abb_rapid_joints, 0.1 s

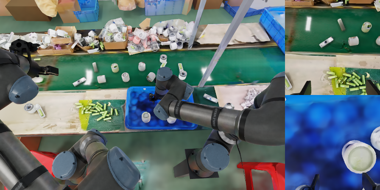R joints -41 -89 -129 -52 90 55, 364 -138 89, 0 0 -100, -12 -99 0, 71. L joints -44 -52 -110 -86 70 41, 370 413 426, 48 1 -88, 2 -100 0, 88. Camera -98 -22 975, 51 -1 -86, -5 -100 -2
T_ROB_R: MoveAbsJ [-41.1,-88.6,-129.1,-52.2,89.9,55.1], vmax, fine, tool0;
T_ROB_R: g_MoveTo 70.6;
T_ROB_L: MoveAbsJ [-43.8,-52.3,-110.4,-85.8,70.3,41.2], vmax, fine, tool0;
T_ROB_L: g_MoveTo 87.5;

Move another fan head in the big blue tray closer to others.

T_ROB_R: MoveAbsJ [-26.3,-88.4,-128.6,-52.9,89.9,54.8], vmax, fine, tool0;
T_ROB_R: g_MoveTo 70.7;
T_ROB_L: g_MoveTo 87.6;
